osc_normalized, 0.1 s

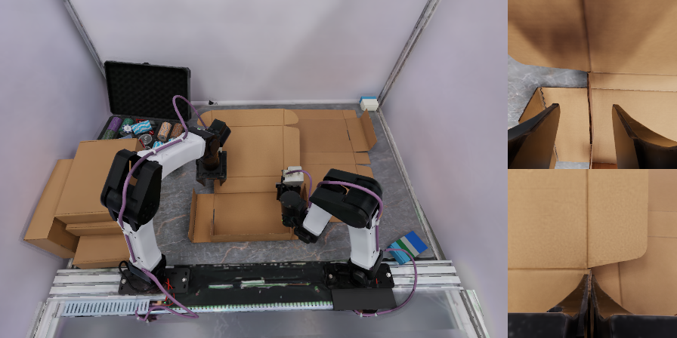R 325 -107 50, 99 -1 -13, -1 -100 2, 1. L 313 147 61, 22 3 -97, 1 -100 -3, 49. Camera -160 26 866, 54 -2 -84, -3 -100 1

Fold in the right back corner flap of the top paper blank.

[0.000, 0.000, 0.000, 0.000, 0.000, 0.000, 1.00, 0.000, 0.002, 0.002, -0.004, 0.000, 0.000, 0.05]
